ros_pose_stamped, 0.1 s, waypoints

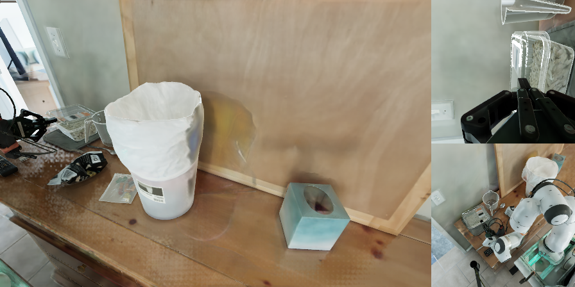R 453 311 107, 99 -14 -10, -10 -1 -100, 2. Camera 75 -559 525, 75 34 -56, 44 -90 5
pose: {position: {x: 0.4532, y: 0.3106, z: 0.1066}, orientation: {x: -0.490, y: 0.555, z: -0.513, w: 0.435}}
gripper: {position: 0.0016}

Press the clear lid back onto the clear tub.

pose: {position: {x: 0.4508, y: 0.3082, z: 0.0871}, orientation: {x: -0.485, y: 0.545, z: -0.520, w: 0.444}}
gripper: {position: 0.0004}
